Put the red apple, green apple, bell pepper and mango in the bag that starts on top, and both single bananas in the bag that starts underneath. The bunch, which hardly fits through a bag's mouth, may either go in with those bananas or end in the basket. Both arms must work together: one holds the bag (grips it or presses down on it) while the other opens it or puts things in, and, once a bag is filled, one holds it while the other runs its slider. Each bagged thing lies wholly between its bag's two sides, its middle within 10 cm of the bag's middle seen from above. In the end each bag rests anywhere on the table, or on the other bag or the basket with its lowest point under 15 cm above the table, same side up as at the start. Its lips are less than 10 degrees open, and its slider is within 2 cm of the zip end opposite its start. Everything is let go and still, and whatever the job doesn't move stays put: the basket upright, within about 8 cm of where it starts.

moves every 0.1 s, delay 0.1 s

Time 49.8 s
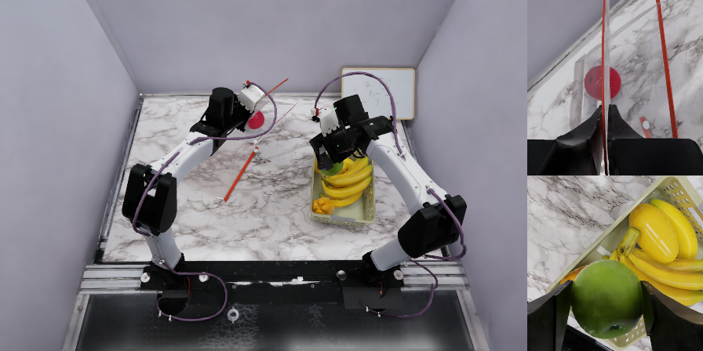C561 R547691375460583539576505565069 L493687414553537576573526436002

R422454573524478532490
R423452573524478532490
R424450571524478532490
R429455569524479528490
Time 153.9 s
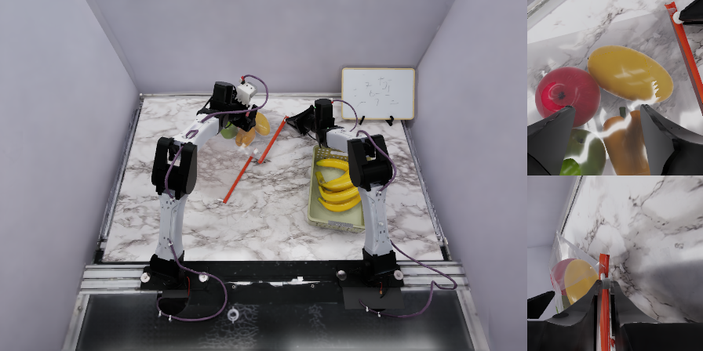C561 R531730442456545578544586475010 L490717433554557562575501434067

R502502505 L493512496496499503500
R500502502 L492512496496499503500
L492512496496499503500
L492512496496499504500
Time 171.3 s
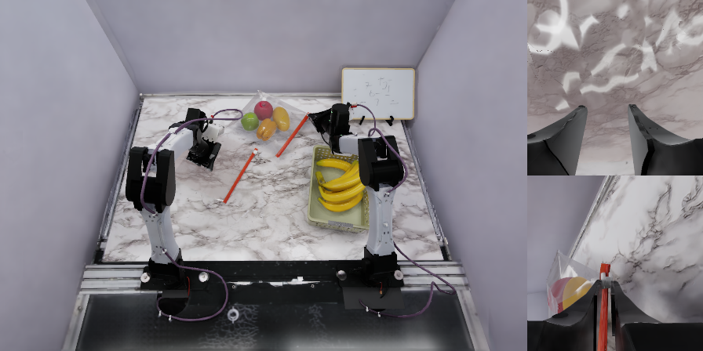C561 R556729447484535592545586475011 L450737391517595527589497454041

R505497507503503502500 L501506505
R499497503 L501506505
R498497501 L501506505
R497497500 L501506505
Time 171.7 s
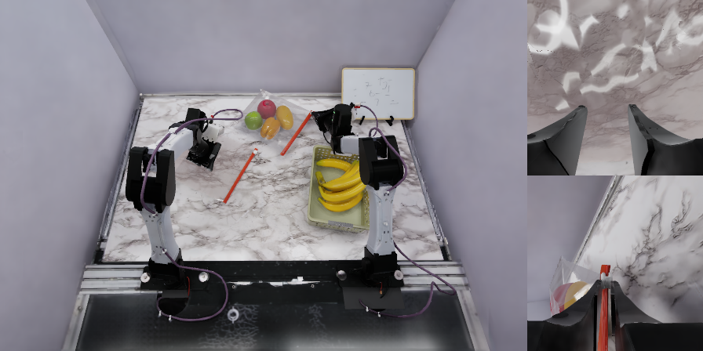C561 R558729449487533594543587475011 L450737391517595527589497454041

R496498500 L501506505
R496498500 L501506505
R496498500 L501506505
R496498500 L501506505
R496498499 L501506505
R496498499 L501506505
R496498499 L501506505
R497500499500499500521 L501506505
R498501500500499500521 L501506505
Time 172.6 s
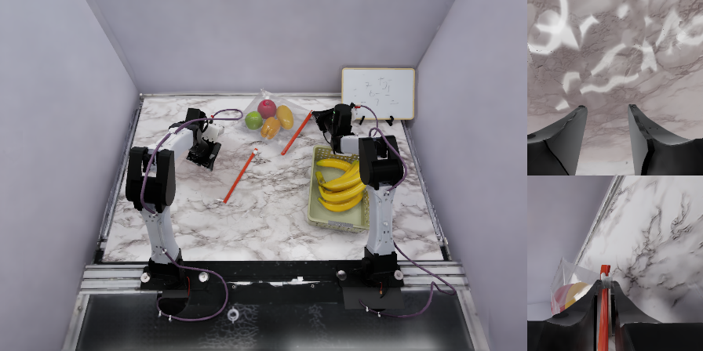C561 R559729449488533594543587475013 L450737391517595527589497454041

R499501500500499500518 L501506505
R499502499 L501506505
R503496489 L501506505
R507489479 L501506505
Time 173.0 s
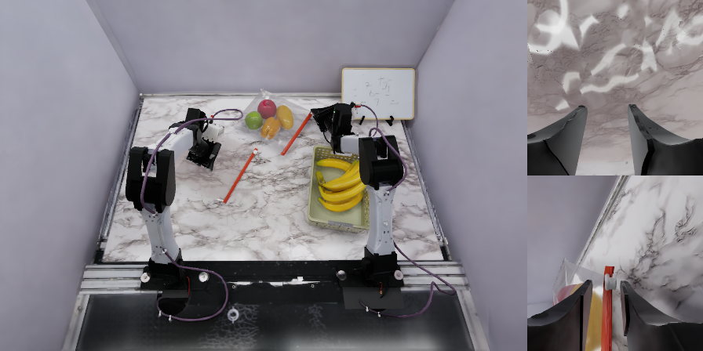C561 R559728449488532594543587476031 L450737391517595527589497454041

R509474471496498499500 L501506505
R510453468494498499500 L501506505
R503434467493497496500 L501506505
R496433461491497493500 L501506505
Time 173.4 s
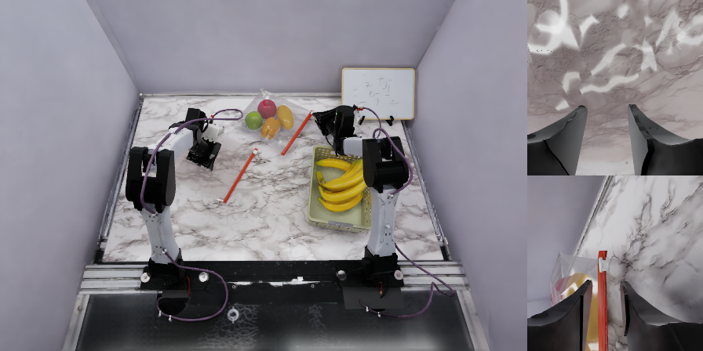C561 R560720443488535593543586473031 L450737391517595527589497454041

R480461443482495487500 L501506505
R468491428473494482500 L501506505
R451512416467492478500 L501506505
R445518410465491477500 L501506505
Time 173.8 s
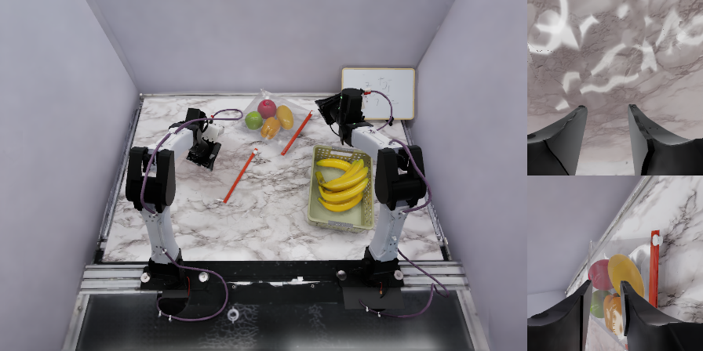C561 R552702431488545589552579467031 L450737391517595527589497454041

R447516414468492476470 L501506505
R452507421473493477470 L501506505
R453510427476494479480 L501506505
R453516429476495480500 L501506505
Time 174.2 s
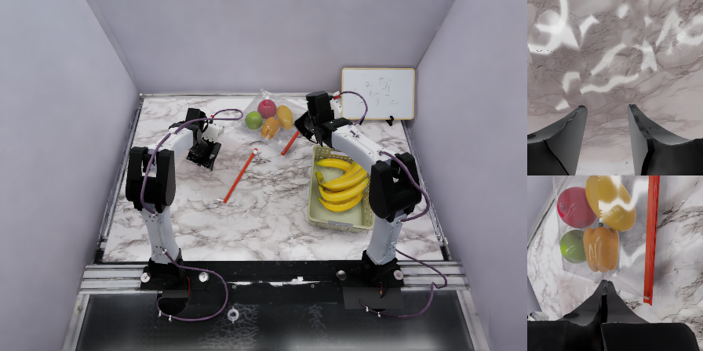C561 R529704411489566574569559458000 L450737391517595527589497454041

R452528432476496481500 L501506505
R452543435475497480500 L501506505
R452555439476496479500 L501491501500500499500
R452557442477495478500 L500476497498500499500
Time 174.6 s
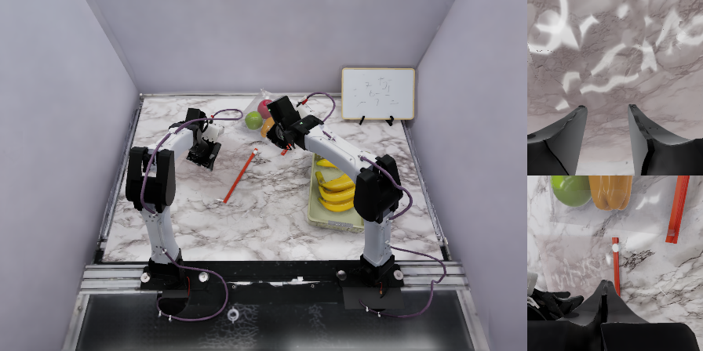C561 R506707396491577563578544457000 L450737391517595526589497454041

R461550451482495481500 L501464506501499499500
R470544460487495483500 L502453517505499499500
R489544472491497487500 L504452543515499498500
R500543484495498490500 L507452567525499497500
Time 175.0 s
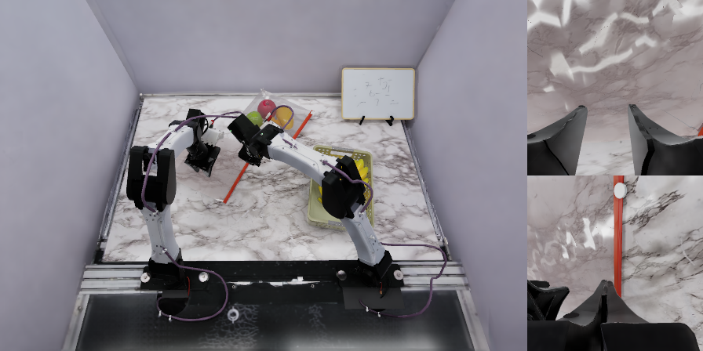C561 R488721385494585553586531460000 L449734387515598514589493454041

R511546489495500491500 L507464570527499496500
R514550489496501492500 L507476564526498496500
R515546490496501492500 L506485555525499496500
R514539491496501492500 L506487551524499496500
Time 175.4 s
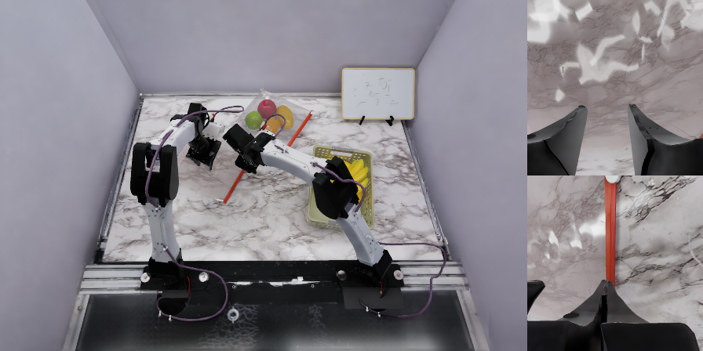C561 R488731384497586551587528459000 L450737391514598516589495454041

R512528493497501494500 L506487547524499496500
R512522494497501494500 L506492547524499496500
R514523491497501494500 L505498545522499496500
R516526490496501493500 L505504543520499496500
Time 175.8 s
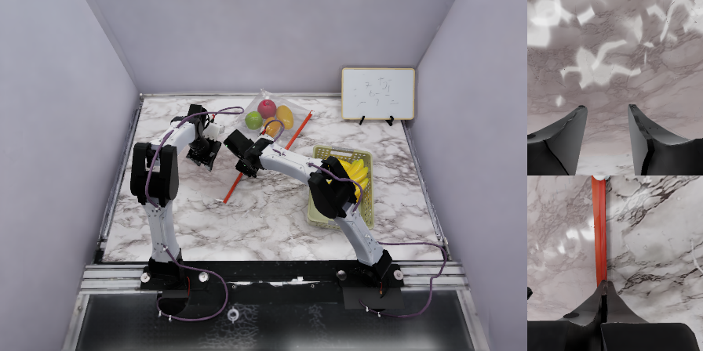C561 R488734385496586552586529459000 L450737391515597518589495454041

R517525489495501492500 L505504543519499496500
R516521490496501492500 L505503543519499497500
R515517490496501493500 L505503543519500497500
R515515490496501493500 L505503543519500497500
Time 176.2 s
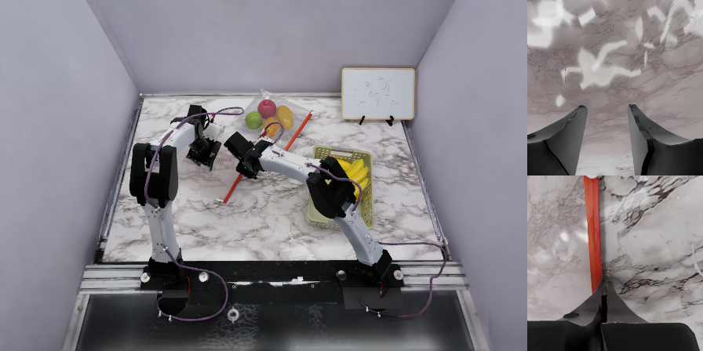C561 R488736385496586551587528459000 L450737391515597519589496455041

R515515490496501493500 L505503543518500497500
R516515490496501493500 L505503543518500497500
R515514490496500493500 L505503543518500497500
R513512491496500494500 L505503543518500497500
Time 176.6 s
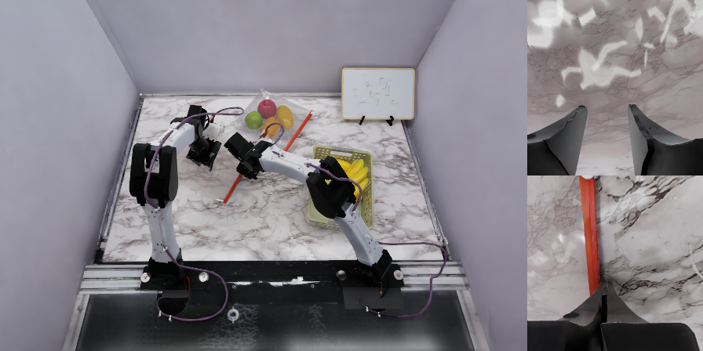C561 R489737384497586551586528458000 L450737391515597520589496455041

R513512491496500494500 L505503543518500497500
R513512491496500494500 L505503543518500497500
R513512491496500494500 L505503543518500497500
R513512491496500494500 L505503543518500497500
R513512491496500494500 L505503543518500497500
R512512491497500494500 L505503543518500497500
R511511492497500494500 L505503543518500497500
R511511492497500494500 L505503543518500497500
